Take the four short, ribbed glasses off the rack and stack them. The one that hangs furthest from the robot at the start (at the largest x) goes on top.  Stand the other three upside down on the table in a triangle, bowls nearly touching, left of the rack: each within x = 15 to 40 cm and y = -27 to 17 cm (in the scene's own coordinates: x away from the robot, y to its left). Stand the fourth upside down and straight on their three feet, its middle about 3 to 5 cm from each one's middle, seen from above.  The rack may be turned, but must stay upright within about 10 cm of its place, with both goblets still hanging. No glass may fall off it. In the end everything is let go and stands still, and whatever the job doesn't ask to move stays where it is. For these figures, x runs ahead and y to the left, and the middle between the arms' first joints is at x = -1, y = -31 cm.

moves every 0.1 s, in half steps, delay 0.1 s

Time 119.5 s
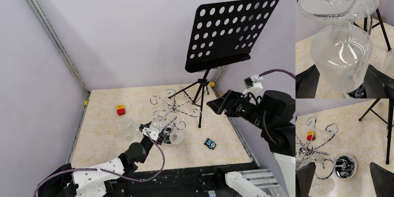C551 R573615338466531589589540521086 L511655331548488587587506452067

L494486494494498502490
L489482489488498503490
L487480483486498503490
L485480481484498501490
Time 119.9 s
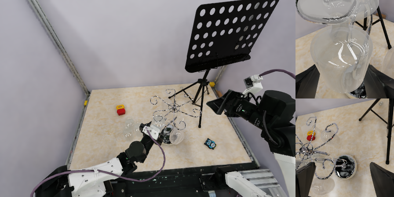C551 R573615338466531589589540521086 L510655331549494587587507452067

L485484481484498499490
L489492485488498499490
L495496490494498500490
L498494494
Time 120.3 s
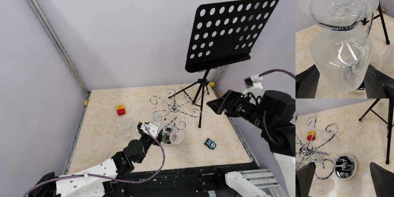C551 R573615338466531589589540521086 L508654329548501587587504452067

L500486496
L500480496505498492490
L500480496505498492490
L500480498505498492490
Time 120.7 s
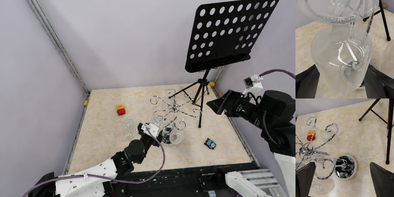C551 R573615338466531589589540521086 L508655328548503587587505452067

L498480500505498492490
L498480502505498492490
L498482500505500492490
L500484500502500494490
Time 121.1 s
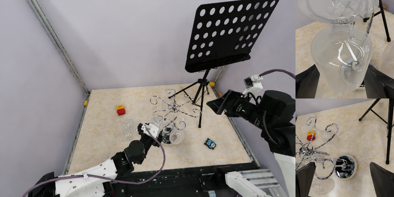C551 R573615338466531589589540521086 L508654328548502588588504452067

L500490500
hold
hold
hold
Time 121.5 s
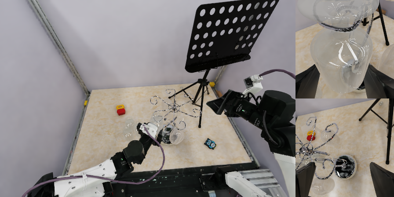C551 R573615338466531589589540521086 L508652328547500588588503453067

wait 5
L500504500
L500504500
L498502500498496500490
L496498500496494500490
L496498502496494500490
L496498502498494500490
L496500502
L496502502
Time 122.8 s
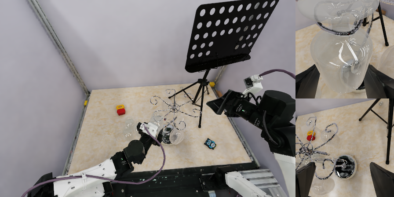C551 R573615338466531589589540521086 L508652328547501588588502453067

L496502502
L496502502
L496500506
L493498508
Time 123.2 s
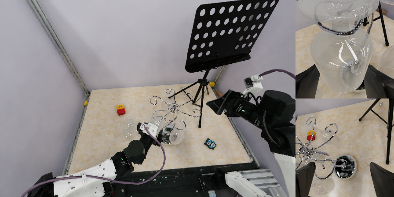C551 R573615338466531589589540521086 L508652328546501589589502454067

L491498511
L491498513502496500490
L489504517500498504490
L489508519498498506490
L491510519497500508490
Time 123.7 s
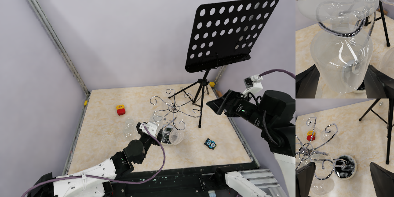C551 R573615338466531589589540521086 L507652329545501589589502455067

L493508518493502508490
L495506516491502507490
L497506512492502505490
L500508506494502504490
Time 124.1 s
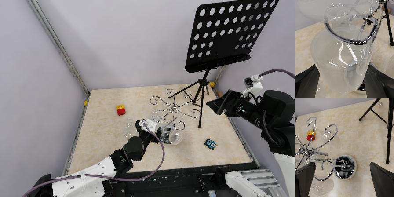C551 R573615338466531589589540521086 L506651331544503590590503456067

L500510504
L500512502
L500512504
L500510504
